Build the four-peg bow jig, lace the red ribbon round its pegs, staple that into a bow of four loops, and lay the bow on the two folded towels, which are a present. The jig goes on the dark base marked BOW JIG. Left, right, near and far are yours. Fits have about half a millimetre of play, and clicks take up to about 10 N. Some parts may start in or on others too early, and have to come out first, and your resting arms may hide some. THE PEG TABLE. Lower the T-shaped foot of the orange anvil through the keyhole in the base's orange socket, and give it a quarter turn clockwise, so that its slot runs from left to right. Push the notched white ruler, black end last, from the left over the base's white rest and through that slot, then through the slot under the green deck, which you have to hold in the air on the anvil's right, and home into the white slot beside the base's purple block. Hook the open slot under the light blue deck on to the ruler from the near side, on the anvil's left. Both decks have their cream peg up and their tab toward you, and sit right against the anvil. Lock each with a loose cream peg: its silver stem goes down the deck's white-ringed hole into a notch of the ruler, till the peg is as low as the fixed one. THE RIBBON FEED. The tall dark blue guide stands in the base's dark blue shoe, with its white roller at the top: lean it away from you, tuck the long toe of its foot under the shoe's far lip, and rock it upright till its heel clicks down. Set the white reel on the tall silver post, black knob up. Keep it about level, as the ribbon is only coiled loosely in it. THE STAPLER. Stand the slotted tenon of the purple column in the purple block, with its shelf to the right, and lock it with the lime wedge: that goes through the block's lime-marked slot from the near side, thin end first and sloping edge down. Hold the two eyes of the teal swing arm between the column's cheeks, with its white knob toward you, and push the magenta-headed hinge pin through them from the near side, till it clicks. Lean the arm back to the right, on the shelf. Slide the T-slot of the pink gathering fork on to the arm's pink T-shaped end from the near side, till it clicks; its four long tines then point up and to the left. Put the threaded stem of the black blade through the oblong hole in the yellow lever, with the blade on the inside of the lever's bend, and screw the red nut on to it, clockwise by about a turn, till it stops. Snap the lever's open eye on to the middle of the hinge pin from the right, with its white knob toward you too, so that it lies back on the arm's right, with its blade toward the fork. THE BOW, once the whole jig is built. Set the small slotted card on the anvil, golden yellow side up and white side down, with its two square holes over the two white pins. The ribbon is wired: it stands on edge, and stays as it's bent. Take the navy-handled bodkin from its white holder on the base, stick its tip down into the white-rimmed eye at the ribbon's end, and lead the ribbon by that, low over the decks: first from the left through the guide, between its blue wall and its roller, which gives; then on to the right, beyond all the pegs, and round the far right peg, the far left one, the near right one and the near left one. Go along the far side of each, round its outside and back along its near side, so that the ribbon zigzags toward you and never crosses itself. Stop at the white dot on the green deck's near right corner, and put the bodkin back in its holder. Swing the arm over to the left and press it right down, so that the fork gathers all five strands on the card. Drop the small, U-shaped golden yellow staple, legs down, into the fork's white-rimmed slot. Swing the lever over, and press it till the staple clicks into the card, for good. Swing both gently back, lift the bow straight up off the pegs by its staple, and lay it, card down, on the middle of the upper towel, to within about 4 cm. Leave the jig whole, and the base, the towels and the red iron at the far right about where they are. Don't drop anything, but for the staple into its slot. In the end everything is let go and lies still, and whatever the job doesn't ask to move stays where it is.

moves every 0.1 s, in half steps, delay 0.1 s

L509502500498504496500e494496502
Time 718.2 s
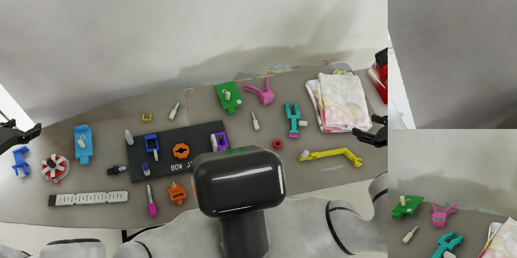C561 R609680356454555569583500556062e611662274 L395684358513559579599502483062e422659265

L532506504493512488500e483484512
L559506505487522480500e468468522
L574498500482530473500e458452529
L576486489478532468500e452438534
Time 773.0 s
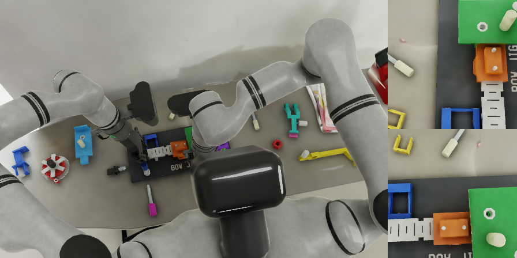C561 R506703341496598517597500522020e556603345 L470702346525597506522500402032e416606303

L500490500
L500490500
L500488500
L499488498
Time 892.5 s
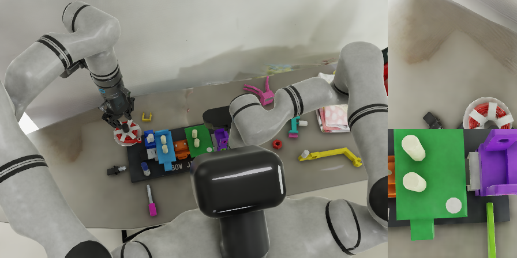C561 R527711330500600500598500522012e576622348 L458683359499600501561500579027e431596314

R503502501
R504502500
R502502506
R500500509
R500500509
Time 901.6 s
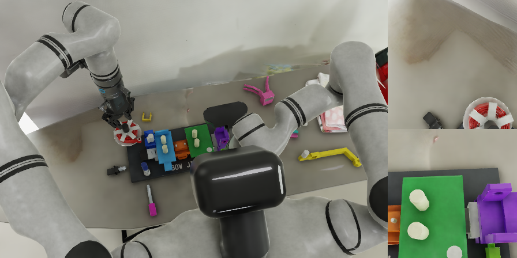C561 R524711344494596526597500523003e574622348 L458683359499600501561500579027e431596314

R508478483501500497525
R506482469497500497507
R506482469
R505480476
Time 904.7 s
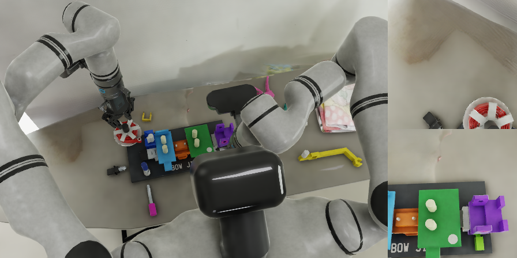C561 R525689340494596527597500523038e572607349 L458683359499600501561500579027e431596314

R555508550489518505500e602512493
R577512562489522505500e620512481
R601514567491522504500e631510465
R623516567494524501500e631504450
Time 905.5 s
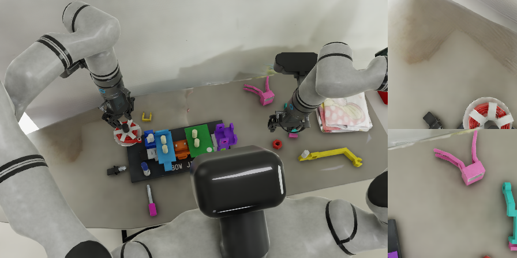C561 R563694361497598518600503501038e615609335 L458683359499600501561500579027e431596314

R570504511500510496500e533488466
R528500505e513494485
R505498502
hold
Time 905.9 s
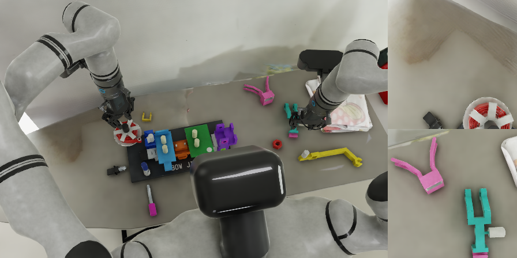C561 R575695363501598517600500495038e623608329 L458683359499600501561500579027e431596314

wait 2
R499510503
R500524504
R502532504
R500530504
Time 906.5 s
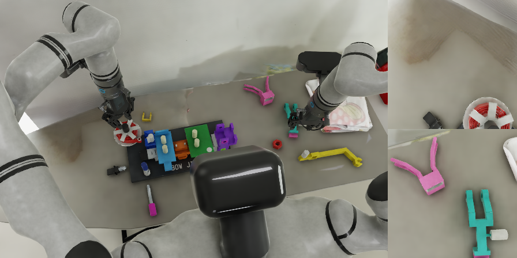C561 R575697364501598518600500495038e622609329 L458683359499600501561500579027e431596314

R499528503
R499528503
R501526502
R499522503
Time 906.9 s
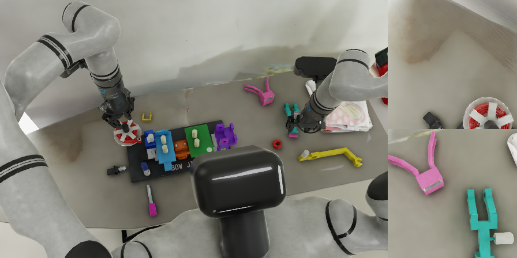C561 R575703365501598518600500495038e622613329 L458683359499600501561500579027e431596314

R499518503
R501516502
R501516502
R500516500
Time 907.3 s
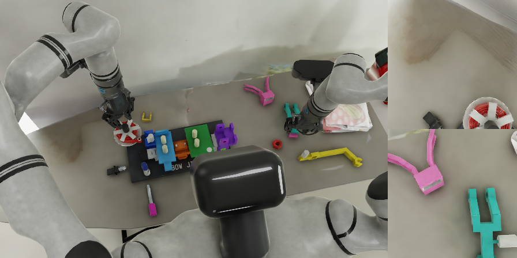C561 R575707366501598518600500495038e622615330 L458683359499600501561500579027e431596314

R500514500
R500514500
R501512502
R500510500
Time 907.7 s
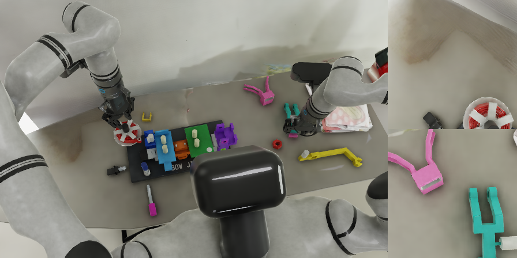C561 R575709366501598518600500495038e621617330 L458683359499600501561500579027e431596314

R500510500
R500510500
R501510502
R503512501
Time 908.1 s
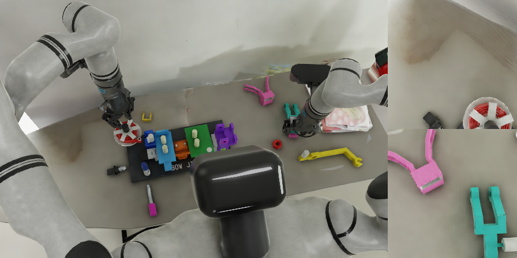C561 R575711366501598518600500495038e621618330 L458683359499600501561500579027e431596314

R502512499
R500512500
R500510500
R500510500
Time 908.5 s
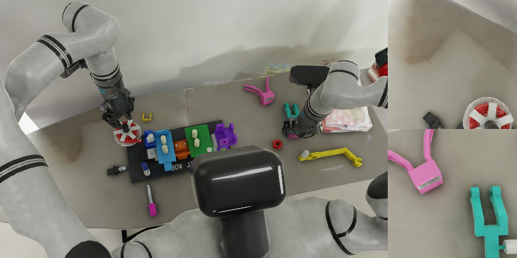C561 R575713367501598518600500495038e621620330 L458683359499600501561500579027e431596314

R500510500
R500508500
R502504499
R502502499499500498463
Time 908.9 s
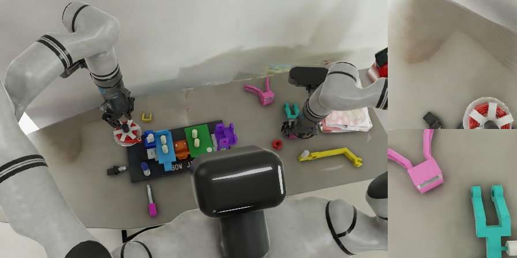C561 R575714367501598518600500495038e621621330 L458683359499600501561500579027e431596314

R502502499499500498463
R500500500500500500475
R500500500500500500478
R500500500500500500478
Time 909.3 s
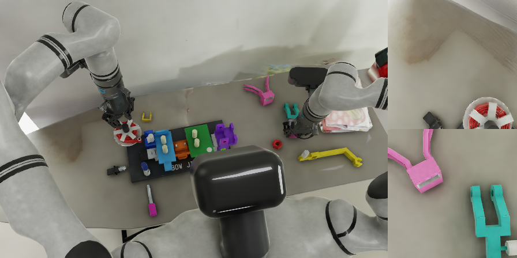C561 R575714367501598518600500495024e620621330 L458683359499600501561500579027e430596314

R500500500500500500478
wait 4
L510502472499512498500
L521506443497524499500
L520506441497522497500
L519504444497522497500
L521506438497524497500
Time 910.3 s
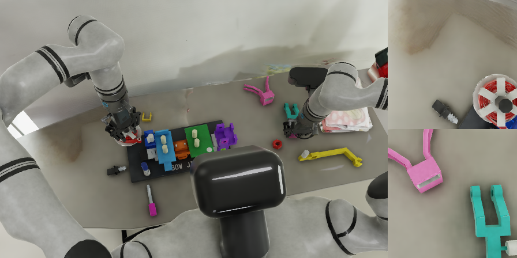C561 R575714367501598518600500495024e620621330 L462684349500600499573500569027e427595311

L521506443497522497500
L521506443497522499500
L523506438497524499500
L522504440497522497500
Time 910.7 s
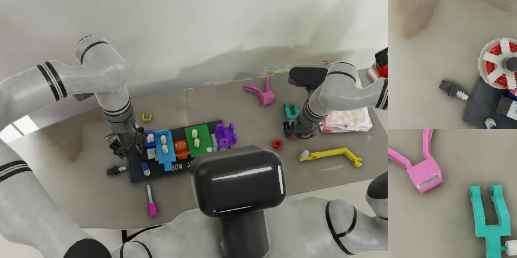C561 R575714367501598518600500495024e620621330 L466685336501600497584501555027e424594308

L520504441497522497500
L522506440498522496500
L520506446497520497500
L511504471497512499500
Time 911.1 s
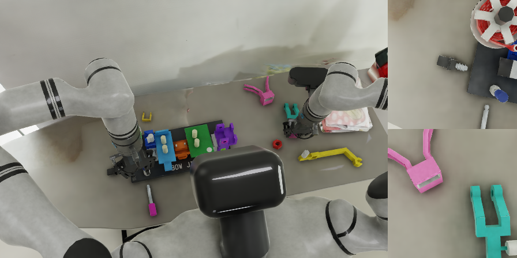C561 R575714367501598518600500495024e620621330 L471686324502600494591500540027e423594307

L511502476499510498500
L514502472499512498500
L512502473499512498500
L510502478500510500500
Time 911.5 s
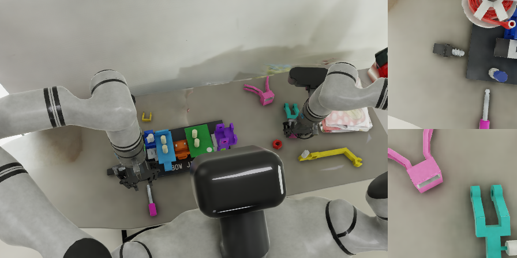C561 R575714367501598518600500495024e620621330 L473687318502600493595500533027e423594307

L508502483500506500500
L507502486499506498500
L507502486499506498500
L507502486500506500500
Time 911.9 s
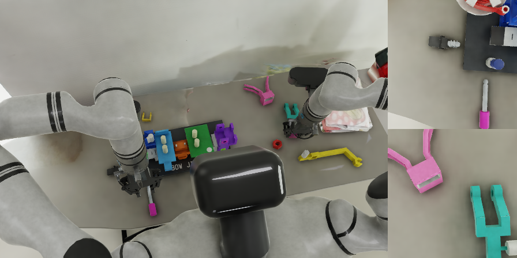C561 R575714367501598518600500495024e620621330 L474687314502600492596500528027e423594307

L508502488500506500500
L507500491
L503500497
hold
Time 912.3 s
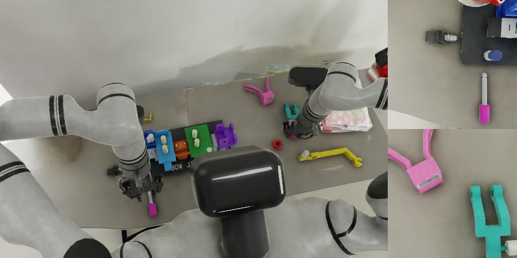C561 R575714367501598518600500495024e620621330 L475688312502600492597500525027e424595308

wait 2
L504530498
L505560496
L503568488
L505564491
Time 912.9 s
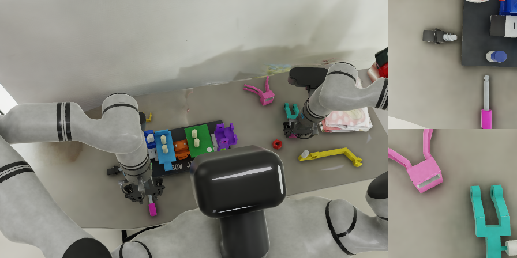C561 R575714367501598518600500495024e620621330 L475694312502600493597500525027e424598309

L505560491497498499500
L505552491
L504534494
L502526495
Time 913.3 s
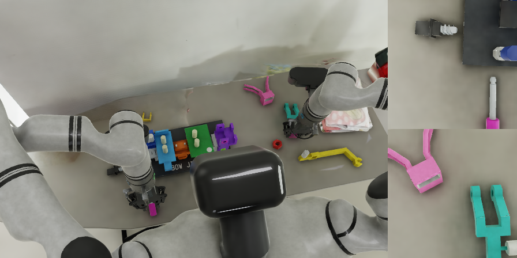C561 R575714367501598518600500495024e620621330 L476706310502600492597500526027e425607311

L502526495
L502526495
L503514497
L501512497
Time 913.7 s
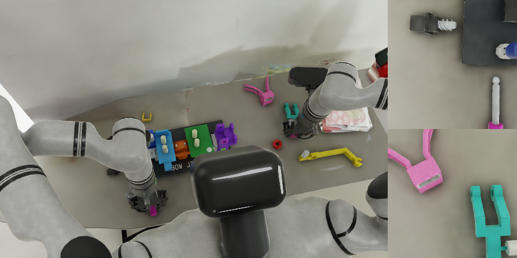C561 R575714367501598518600500495024e620621330 L476711310502600492597500525027e425611312

L499514498
L498516496
L500516496
L500516496
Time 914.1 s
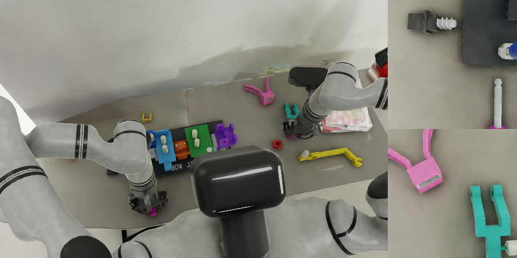C561 R575714367501598518600500495024e620621330 L476713310502600492597500525027e425613312

L501510497
L501504497
hold
L499502498500500500472
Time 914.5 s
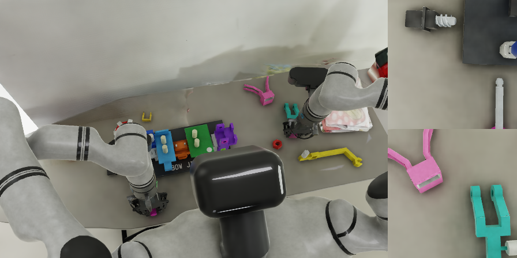C561 R575714367501598518600500495024e620621330 L476715310502600492597500526027e425614312

L499502498500500500472
L498502496500500500484
L499502498500500500485
L499500498500500500485
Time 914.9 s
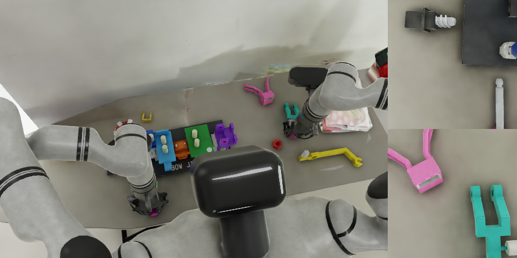C561 R575714367501598518600500495024e620621330 L476715310502600492597500525015e425614312

L499500498500500500485
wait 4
L502472499
L506444498499500498490
L535450500505500487490
L557472497506502480490
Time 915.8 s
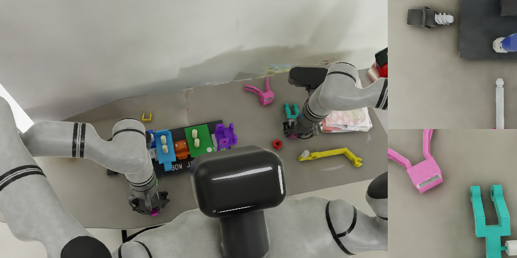C561 R575714367501598518600500495024e620621330 L478709309505600492597497526015e425611312

L567484493507502475490
L570486500507502475490
L572486501506502473490
L570486505507502475490
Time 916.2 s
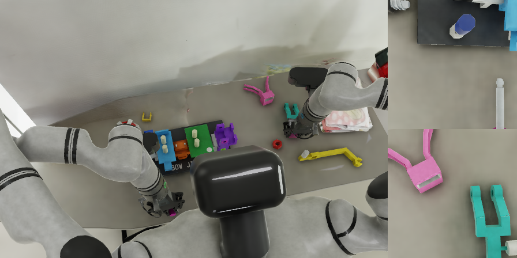C561 R575714367501598518600500495024e620621330 L491705308521598496595480524015e423612310

L565486509507502475490
L572484519508502473490
L563486520507502475490
L560488528507502475490
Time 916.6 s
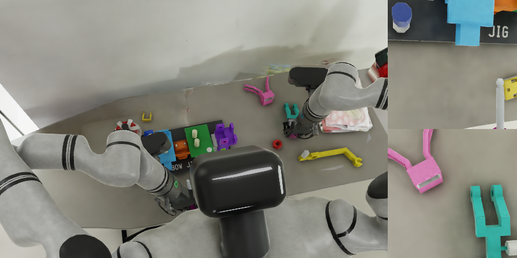C561 R575714367501598518600500495024e620621330 L503703309536593500591465522015e421616309

L562486538507500475490
L561484541507500475490
L559484544507502475490
L552486545506500478490
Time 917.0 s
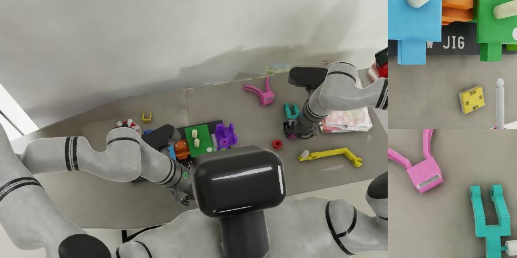C561 R575714367501598518600500495024e620621330 L517700317553584504583447519015e421622307

L545488539505500481490
L539490529504500483490
L527492527502500488490
L520492526501500493490
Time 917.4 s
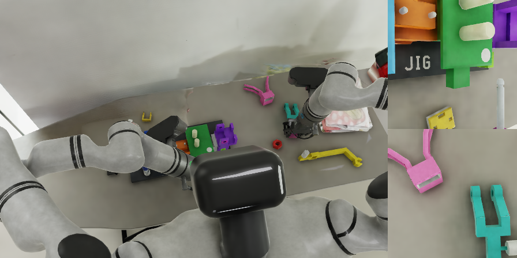C561 R575714367501598518600500495024e620621330 L525698324563577506576437517015e421627306

L515492524501500493490
L512492519502502495490
L510494518500500496490
L511494515
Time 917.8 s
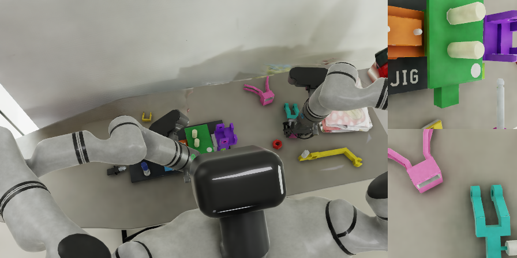C561 R575714367501598518600500495024e620621330 L527698328566575506573434516015e422628306

L511494515502500495490
L511494515502502495490
L507494512
L505494507
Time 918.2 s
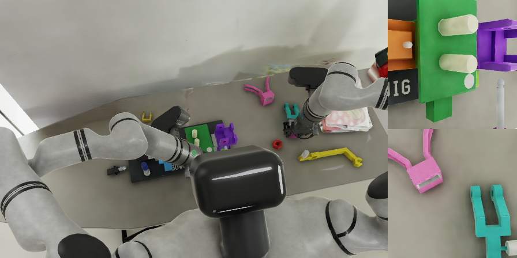C561 R575714367501598518600500495024e620621330 L528697331568573506572432516015e423629307

L503496503
L502498504
L503496503
L503496503
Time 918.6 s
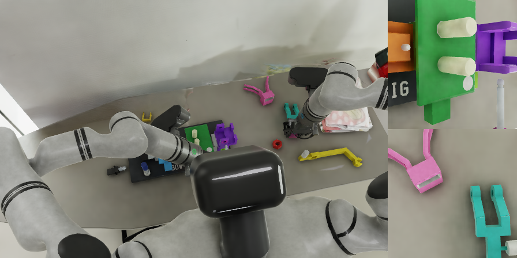C561 R575714367501598518600500495024e620621330 L528697331568573506571432516015e423629307

hold
hold
hold
R500488500
R500476500
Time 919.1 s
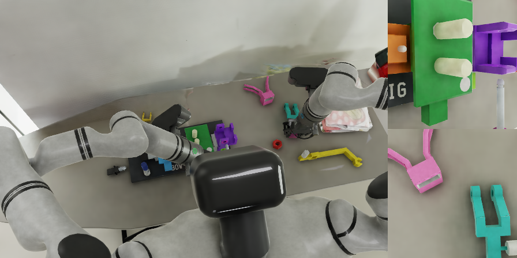C561 R575714366501598517600500495024e621620330 L529697332568573506571432516015e423629307

R501468502
R502468504
R502468504
R499480503
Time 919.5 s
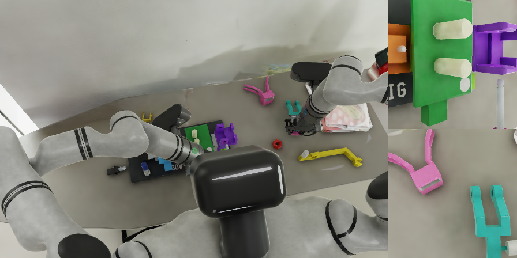C561 R575709366501599517600500495024e621617330 L529697332568573506571432516015e423629307

R499492503
hold
hold
R501498502498502501490e498498501
R499496498493512503490e497500503
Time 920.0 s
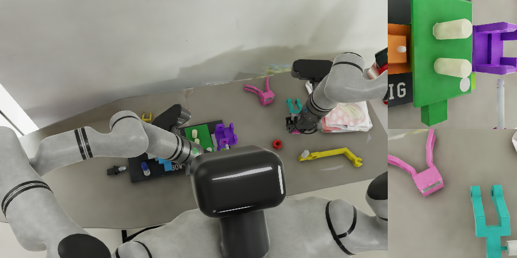C561 R575707366501599517600500495024e621616330 L529697332568573506571432516015e423629307

R497492493485526506490e494500507
R487488486479536511490e491502508
R473480479473544518490e489502509
R454468474466548523490e488502512
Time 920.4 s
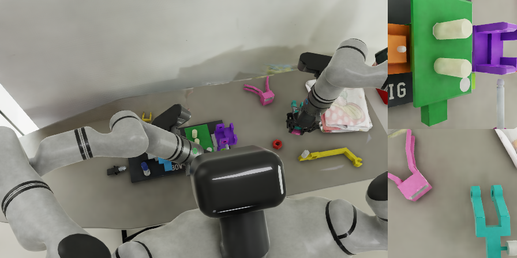C561 R574705365497600506596504474024e620616331 L529697332568573506571432516015e423629307

R435454471461550530490e484502513
R414434472458548538490e484502513
R402414475457546542490e484502513
R393394483457542547490e482502514
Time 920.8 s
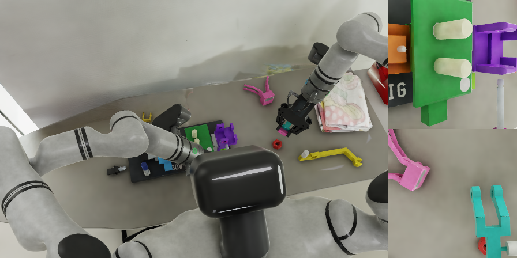C561 R560694359472595483578512439024e617616334 L529697332568573506571432516015e423629307

R396380491458534549490e480502515
R405372498462528549490e482502514
R420374502468522547490e485502511
R441388506475516539490e489502509
